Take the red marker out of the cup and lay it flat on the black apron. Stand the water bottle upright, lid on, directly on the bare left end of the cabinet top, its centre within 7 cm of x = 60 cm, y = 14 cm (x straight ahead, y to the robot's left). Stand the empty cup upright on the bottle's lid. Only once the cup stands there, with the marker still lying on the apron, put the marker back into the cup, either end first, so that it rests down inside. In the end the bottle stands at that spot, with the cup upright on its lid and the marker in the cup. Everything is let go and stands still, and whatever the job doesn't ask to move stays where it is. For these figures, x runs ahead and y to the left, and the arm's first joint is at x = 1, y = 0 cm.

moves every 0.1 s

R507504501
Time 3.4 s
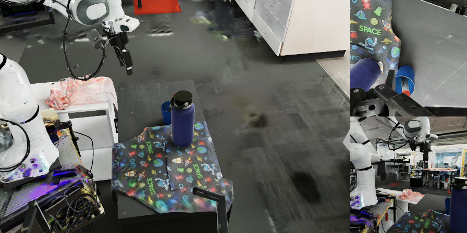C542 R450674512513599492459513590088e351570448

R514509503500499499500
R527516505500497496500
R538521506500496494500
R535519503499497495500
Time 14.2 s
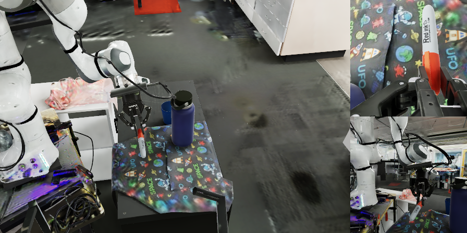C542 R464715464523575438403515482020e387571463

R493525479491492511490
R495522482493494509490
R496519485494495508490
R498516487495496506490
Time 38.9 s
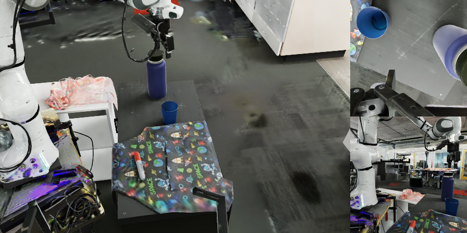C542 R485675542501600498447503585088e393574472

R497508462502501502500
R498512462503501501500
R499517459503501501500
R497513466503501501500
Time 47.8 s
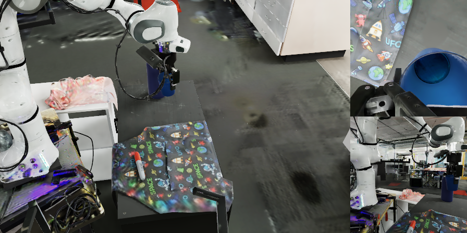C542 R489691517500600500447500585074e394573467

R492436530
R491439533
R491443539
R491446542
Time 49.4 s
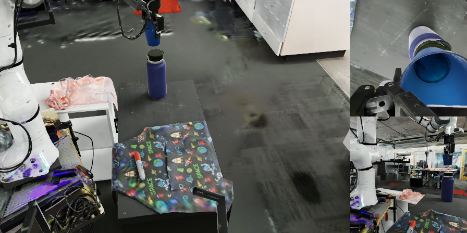C542 R474657556499600501447499585074e389573472

R507508515
R507509514
R508509514
R508509514
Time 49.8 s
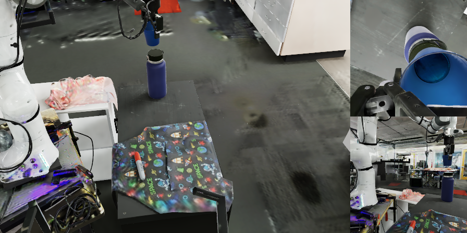C542 R473658558498600501447499585074e390574473

R508508512
R509507510
R510505508
R510505507
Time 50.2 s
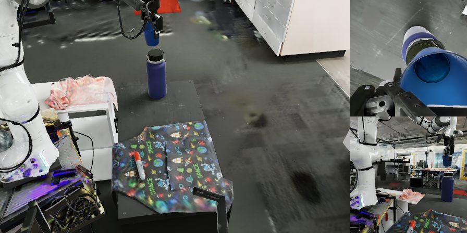C542 R473659559498600500447499585074e390574474

R510505507
R510505506
R509505506
R507504505
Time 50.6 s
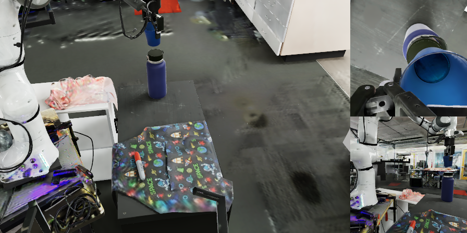C542 R475660560499600499448500585074e391575475

R505502503
R503500501
R501499499
R500498499
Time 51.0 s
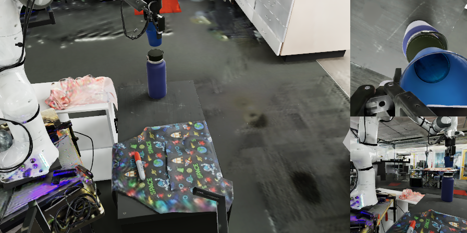C542 R476660561500600500449501586074e392575476

R499499499
hold
R499499499
R499499498
R499499498
R499499498
R499499499
R498499499
R499506499
R500512499
R500515499
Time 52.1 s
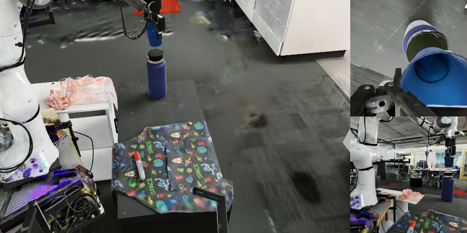C542 R476661561500600500449501586074e392575476

R501518499
R501518499
R501517500
R501516500
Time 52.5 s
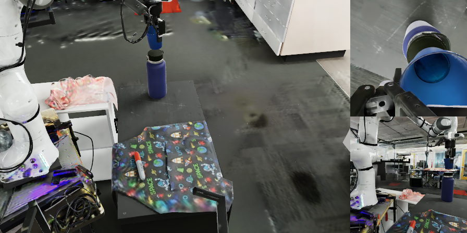C542 R476664561500600500449500586074e393575476

R502515500
R502514500
R502513500
R502511500
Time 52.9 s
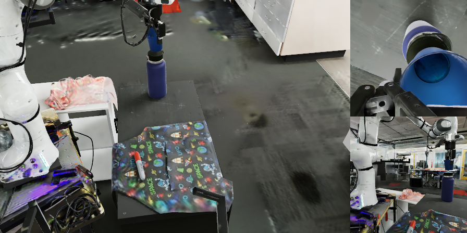C542 R476667561500600500449500586074e393576476

R501508500
R501507499
R501506499
R501506499
R501505499
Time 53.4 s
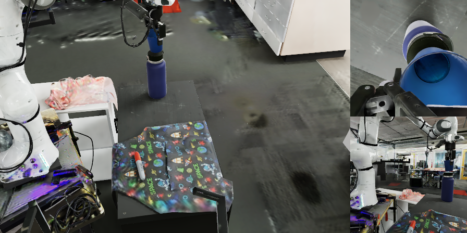C542 R476668561500600500449500586074e393576476

R501504500
hold
hold
hold
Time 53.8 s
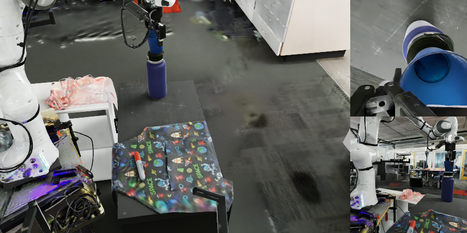C542 R476669561500600500449501586074e394576477

hold
hold
R500499500500500501514
R500499500500500501514
R500499500500500501514
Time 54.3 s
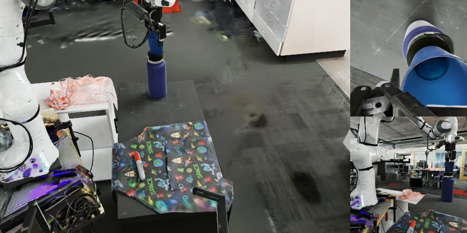C542 R476669561500600500449501586083e394576477

R500499500500500501508
hold
hold
hold
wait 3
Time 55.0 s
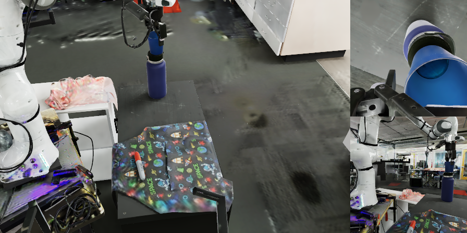C542 R477669561500600500449501586087e394576477

hold
hold
hold
R499492501
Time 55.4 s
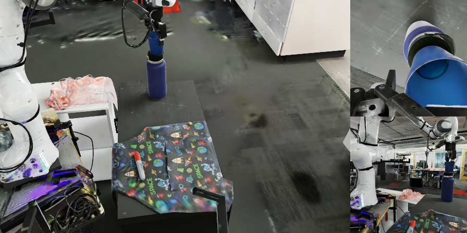C542 R477669561500600499449501586087e394576477

R499484501
R499468501500499500500
R498457500
R493452483498494499500
